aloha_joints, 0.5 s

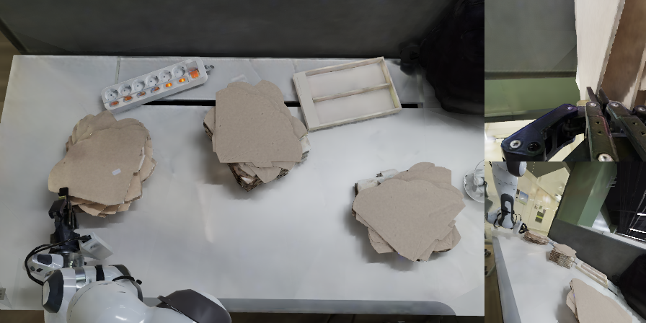R joints 56 60 9 -86 -123 114 57, 516 621 104, 97 18 -15, -15 -3 -99, 5. Camera 255 167 1193, 30 0 -95, 0 -100 0
[0.978, 1.048, 0.149, -1.500, -2.150, 1.987, 0.987, 0.06]

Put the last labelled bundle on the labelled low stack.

[0.889, 0.977, 0.205, -1.512, -2.034, 2.188, 0.839, 0.23]
